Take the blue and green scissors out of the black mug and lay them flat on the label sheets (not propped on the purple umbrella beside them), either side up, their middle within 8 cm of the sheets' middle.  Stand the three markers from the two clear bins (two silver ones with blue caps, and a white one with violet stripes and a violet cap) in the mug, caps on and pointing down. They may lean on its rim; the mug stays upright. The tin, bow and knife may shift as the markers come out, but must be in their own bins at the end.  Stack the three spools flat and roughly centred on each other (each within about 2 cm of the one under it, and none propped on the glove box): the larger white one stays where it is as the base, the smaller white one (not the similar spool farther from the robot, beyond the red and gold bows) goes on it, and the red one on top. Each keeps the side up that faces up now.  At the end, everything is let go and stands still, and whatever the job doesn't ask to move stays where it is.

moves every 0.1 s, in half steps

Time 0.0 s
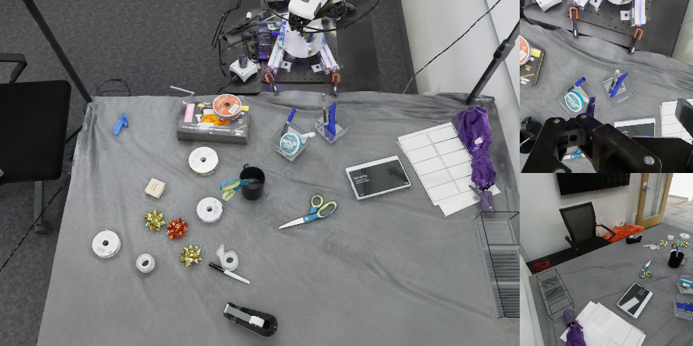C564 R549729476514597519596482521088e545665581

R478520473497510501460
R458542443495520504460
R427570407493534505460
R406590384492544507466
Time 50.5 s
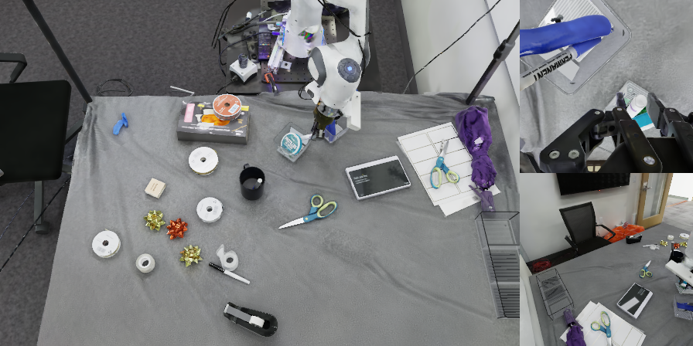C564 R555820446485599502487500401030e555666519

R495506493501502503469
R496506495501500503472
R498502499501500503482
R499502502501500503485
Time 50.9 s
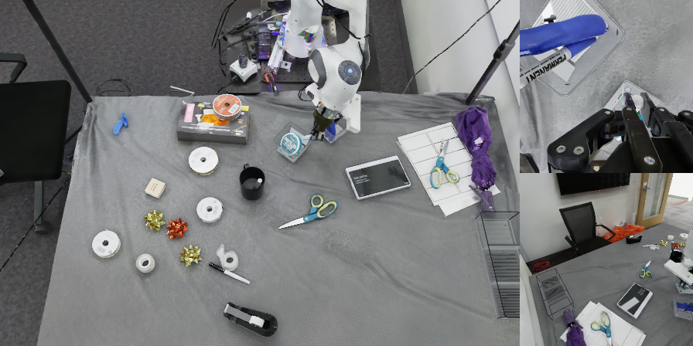C564 R555820445485599502486499401015e556667518

R498502504502500501485
R498502504502498501485
R498502504
R498502504
R498502504
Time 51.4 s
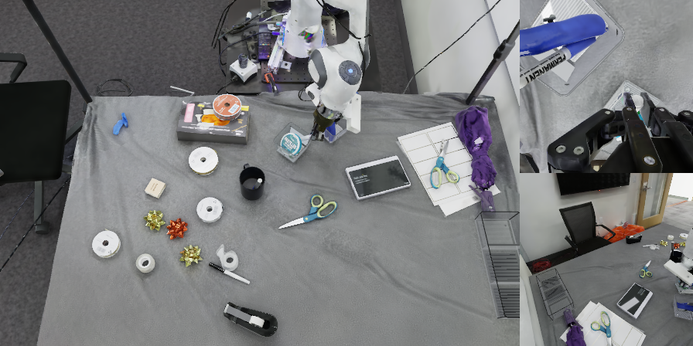C564 R555820445484599502486499401015e556667518

R498502504
R498502504
R498502504
R498502504
R498502504
R498502504
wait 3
R508490502
R515480501
R528466499
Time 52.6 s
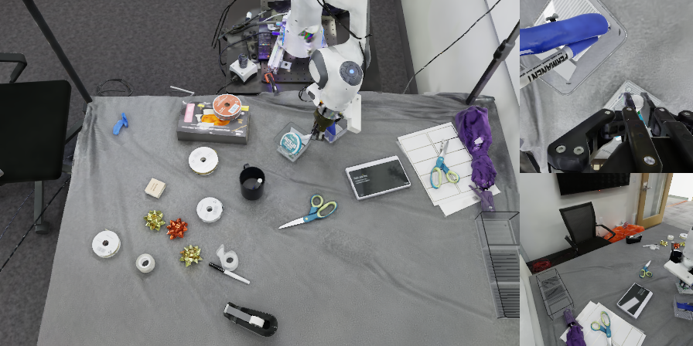C564 R555820445483599503487501401015e556667518

R539452496
R549438492
R559428491496504498490
R564422491496506495490
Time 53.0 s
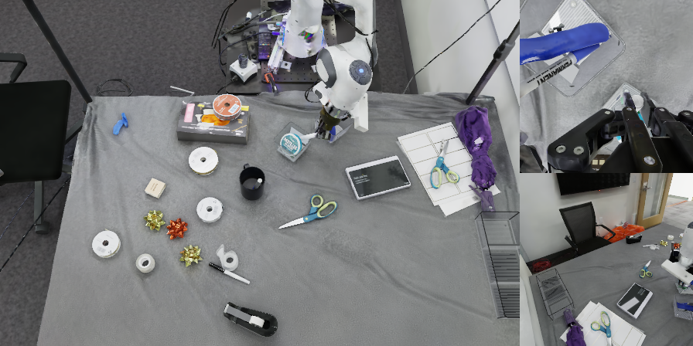C564 R560815444482598504489502401015e557666520

R566420492496506495490
R562420495497506494490
R561420496497506494490
R550400495495506493490
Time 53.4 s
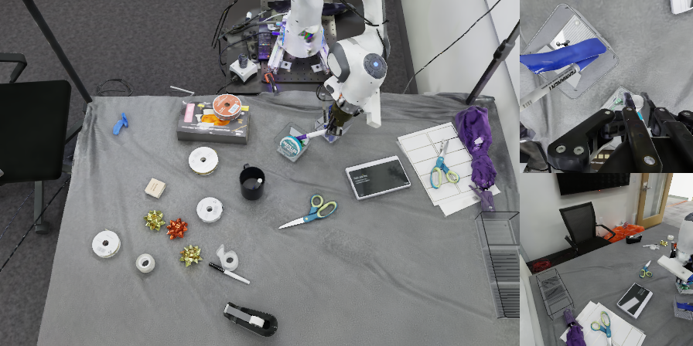C564 R566807443481598504489502401015e556664526

R541378495494506490490
R495362479490506476490
R452354463489504462490
R406366447483500450490
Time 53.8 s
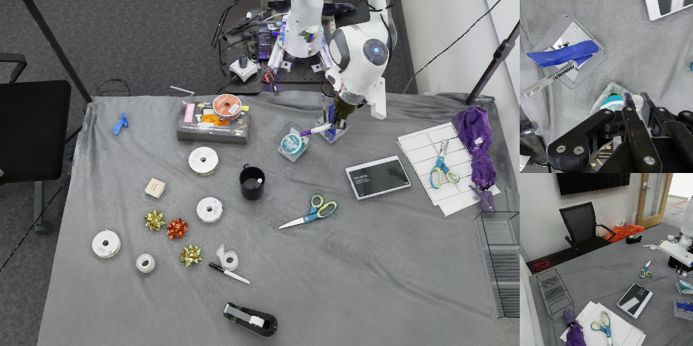C564 R565791438490600501488500401015e552661534

R373382436482498445490
R361412430481496442490
R361436425481494442490
R365458417480494444490
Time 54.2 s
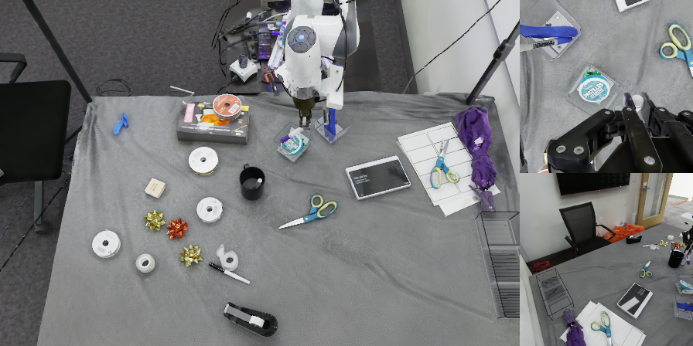C564 R542779429518598494488496401015e545661538

R366474408479494446490
R373490402480494453490
R378500401481494458490
R398508407485496465490
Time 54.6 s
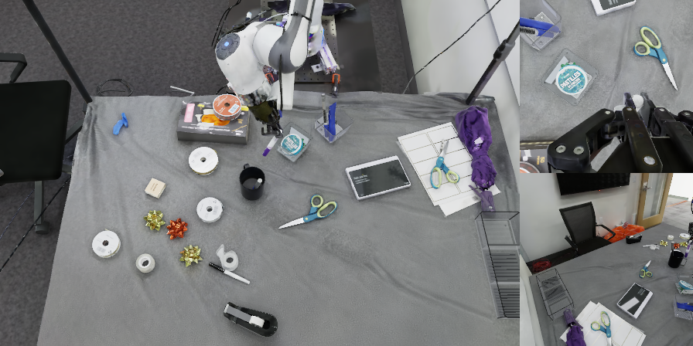C564 R522778420542590486488490401015e543664525

R415514414486496467490
R437516428488496476490
R453514439491498479490
R474504455491500486490
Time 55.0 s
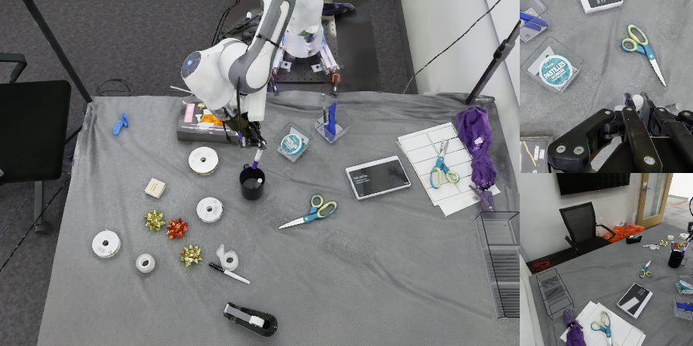C564 R511782413552584485489489401015e541671510

R492492464491500491490
R502484471492502494490
R506478476492502494490
R507476479492504494490
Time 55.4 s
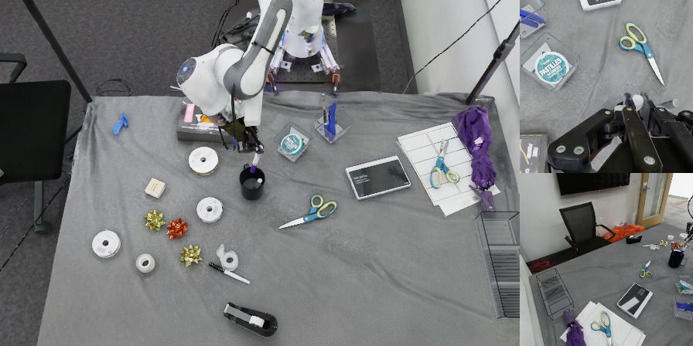C564 R510783411553584485490488401015e540673507

R505478482492504494490
R503482486494504494490
R501486494496502495490
R501490498
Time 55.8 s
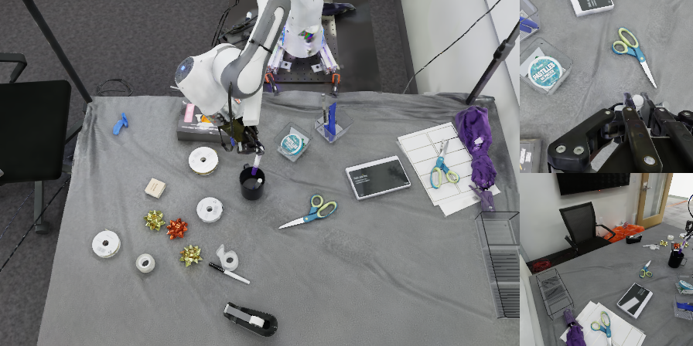C564 R510781409555582482488486402015e539673507

R502494501
R504496502
R505498503
R505498503
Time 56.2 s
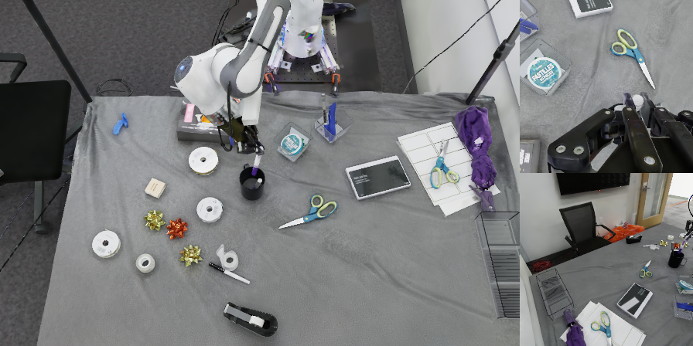C564 R510781409555581482489486402015e539673507

R503498504
R502500505
R502502505
R502502505
R502502505
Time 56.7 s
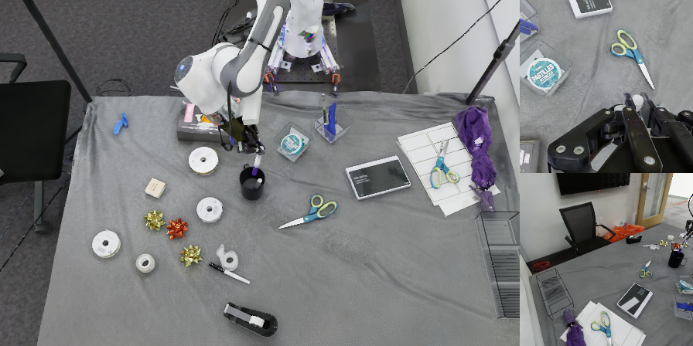C564 R511780409555581482489486402015e539673507

R500502504
hold
hold
hold
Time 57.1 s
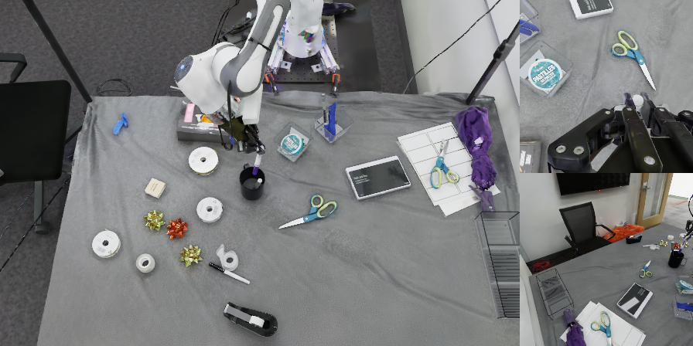C564 R511781409555581482488486402015e539673507

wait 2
R500528500
R501552503
R502580501
R502600496
R499604493
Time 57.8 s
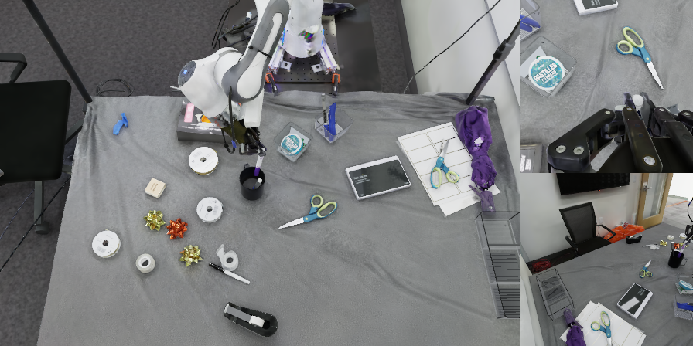C564 R512789411556581482488486402015e539674505

R498598492
R492582489
R490566488
R492544489
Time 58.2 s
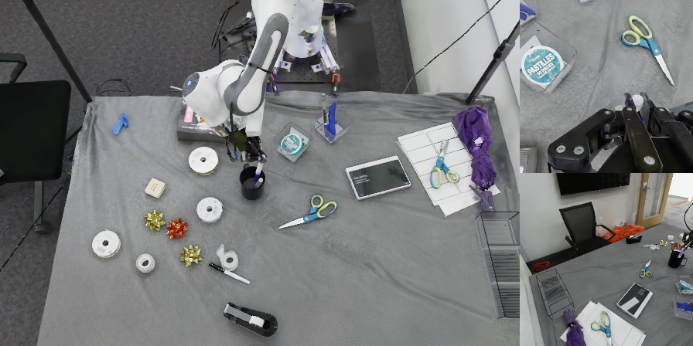C564 R512799412555582482488487402015e539678501

R493530487
R493518487
R493514487
R493514487497500501517
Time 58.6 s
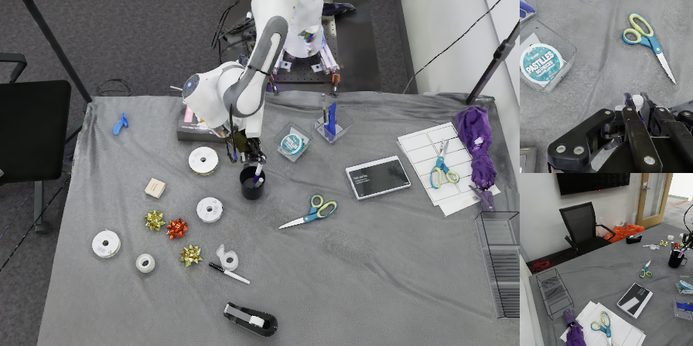C564 R512800412555582482488486402015e539678500

R495514488497500501517
R495514488500500500517
R494512490500500500508
R494508490
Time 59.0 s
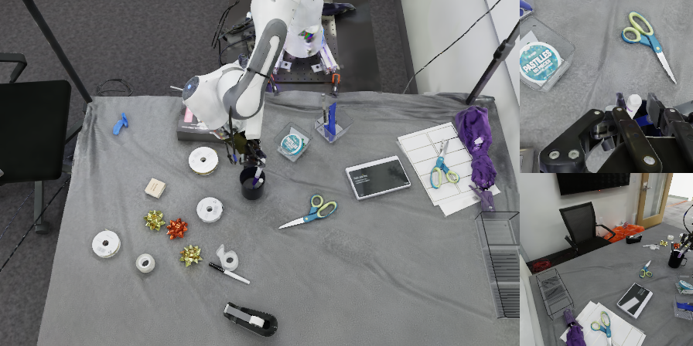C564 R512802411555581482488486402032e538679499

R495502493
R498498495
R499496497
R502496501
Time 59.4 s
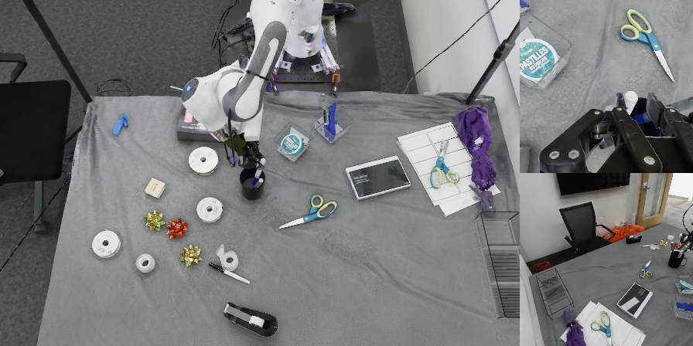C564 R511803410555582482489486402032e538680498

R501496503
R503498504
R503498504
R503498504
R503498504
R503498504
R503498504
R503498504
R503498504
R503498504
R503498504
R501498503
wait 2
R491466504
R482434508
R490412527496488507500
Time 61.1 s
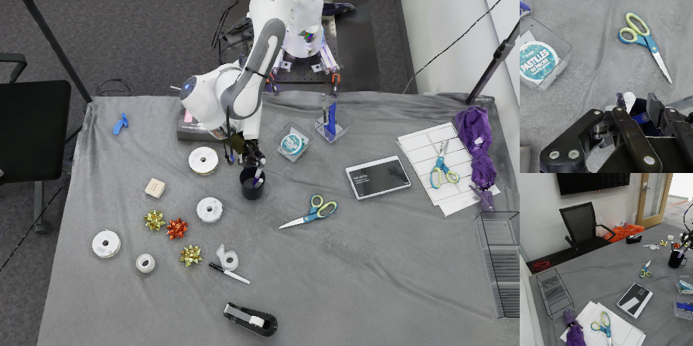C564 R511799410556581481489485402032e538679500

R500400543494476515500
R537418570490454527500
R574442594486436535500
R600472610484422539500
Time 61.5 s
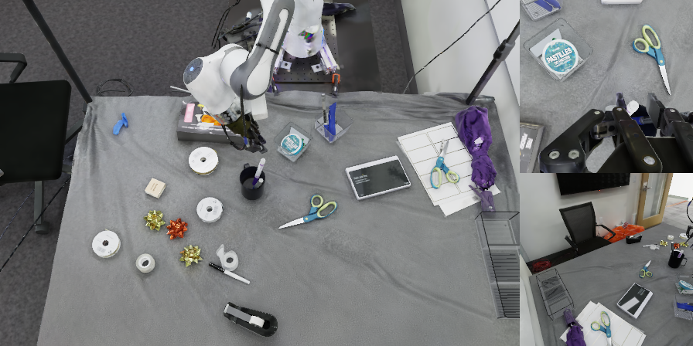C564 R514788418550586489512481403032e540671511

R608492617481416540500
R606506620482412538500
R601514620481410535500
R598518618483408532500
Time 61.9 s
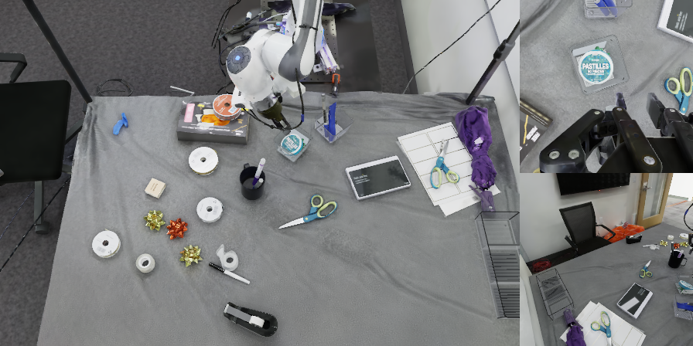C564 R530789435536593504555482419032e544663527

R596520613484406530500
R594520609489404526500
R593520606491404525500
R590520603496404520500
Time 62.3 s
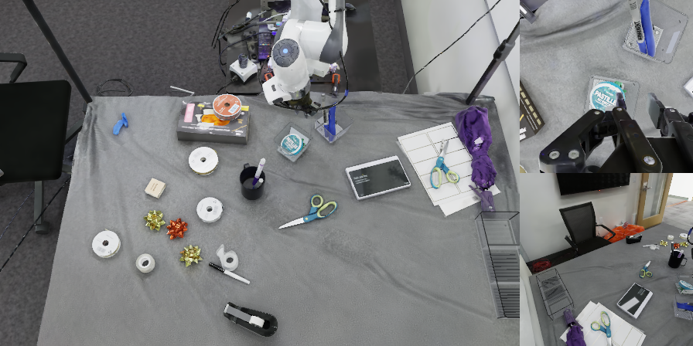C564 R546793452520597516588489453032e545660539

R590522598498404517500
R582520589500412513500
R573518580501418512500
R560514566502430510500
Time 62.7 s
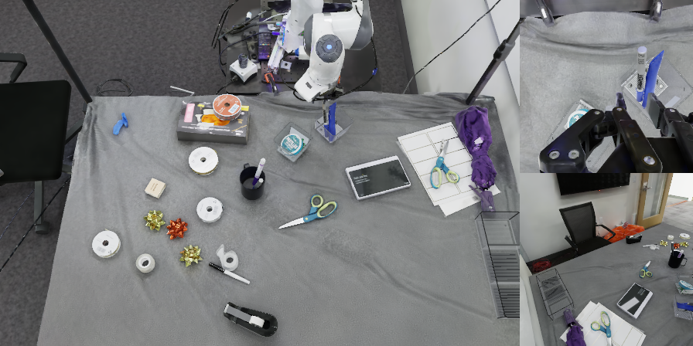C564 R559796466505597525600496494032e546659545

R548510555502438508500
R536506539501450507500
R525502529502460505500
R512498516500474504500
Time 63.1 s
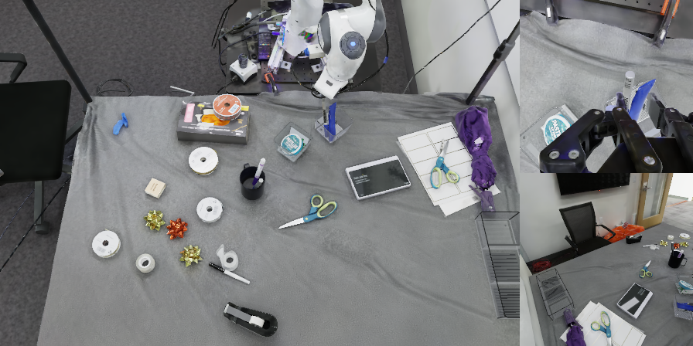C564 R565798473497596527599499516032e547659546

R503494504498482504500
R496492498497488501500
R496492495497490501500
R496492495497492501500
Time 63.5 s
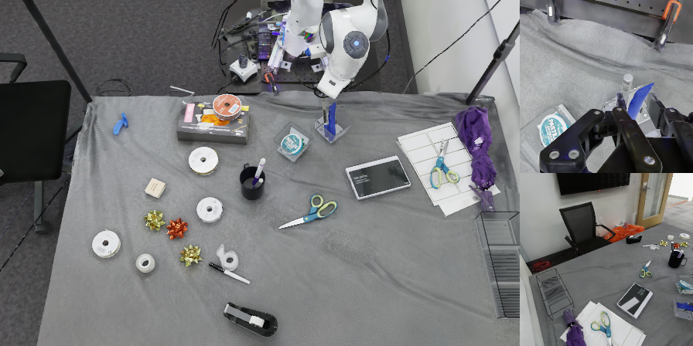C564 R566799474495596527598499519032e547659547

R496492495497494501500
R497494496
R499496497
hold
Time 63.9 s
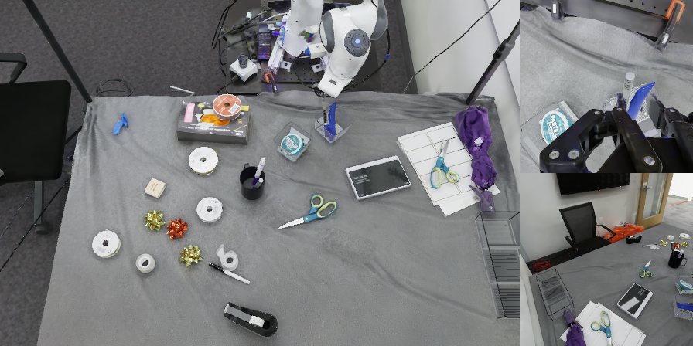C564 R566798474494596526598500522032e547659548

hold
hold
hold
R497526510500496500500
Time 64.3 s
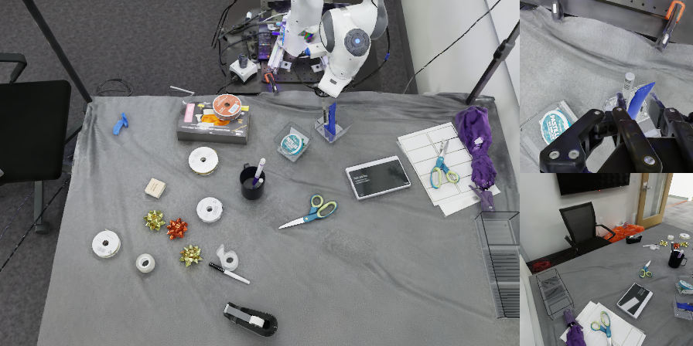C564 R565798474494596526598500522032e547659548

R497550519500494500500
R497570523499494502500
R496584520497494501500
R497582514
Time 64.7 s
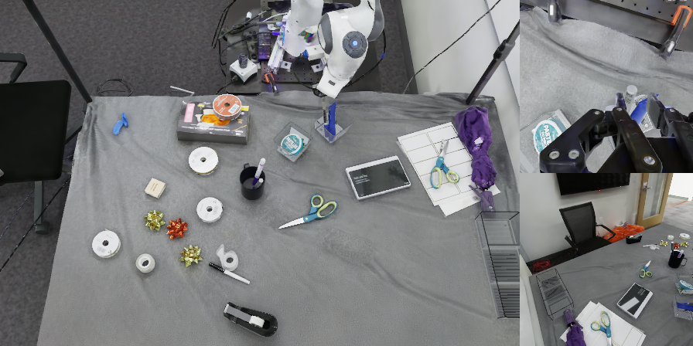C564 R565805478494596526597500525032e548659545

R495578509
R497556501
R498536495
R501522489
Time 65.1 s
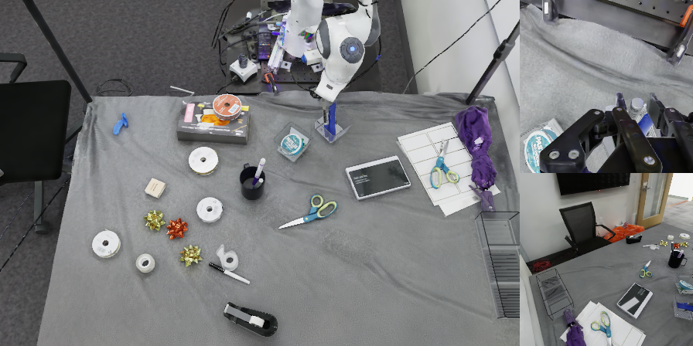C564 R564812480493596526597500526032e550660540

R502512488
R502510488
R502510488
R503510490500502500468
